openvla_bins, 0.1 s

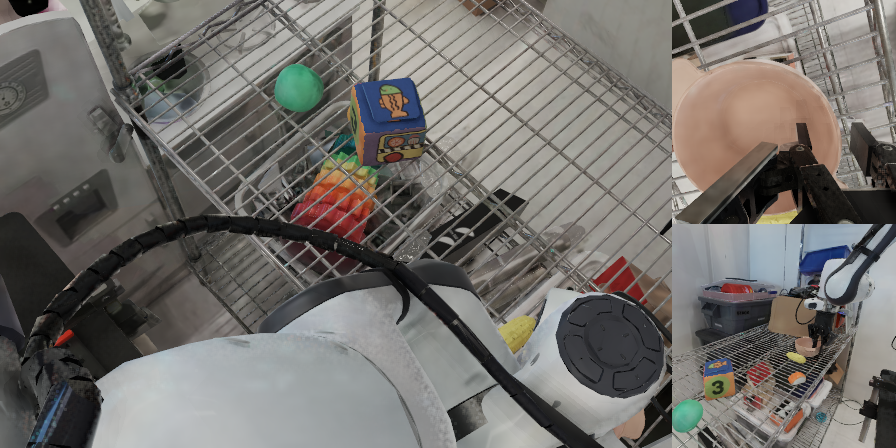R 199 212 791, 7 40 91, -91 41 -10, 36. Camera 852, 0 -44 -90

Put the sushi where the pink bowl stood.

128 128 128 128 128 128 104
